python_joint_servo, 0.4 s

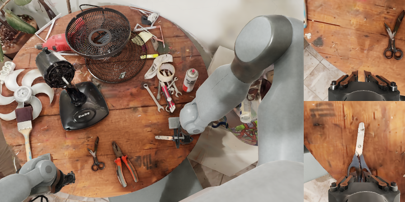R joints 51 67 -137 119 100 -20 10, 296 -202 35, 0 0 -100, 93 -35 0, 18. L joints 121 41 -45 -115 -140 24 -30, 307 299 80, 0 0 -100, -11 -99 0, 16. Camera 135 22 1075, 34 -15 -93, -41 -91 0
right.servo_j([0.886, 1.168, -2.386, 2.078, 1.747, -0.353, 0.177])
right.gripper.move(0.018)
left.servo_j([2.117, 0.709, -0.779, -2.012, -2.442, 0.421, -0.521])
left.gripper.move(0.016)

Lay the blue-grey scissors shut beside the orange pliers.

right.servo_j([0.873, 1.172, -2.348, 2.069, 1.847, -0.355, 0.212])
right.gripper.move(0.000)
left.gripper.move(0.015)
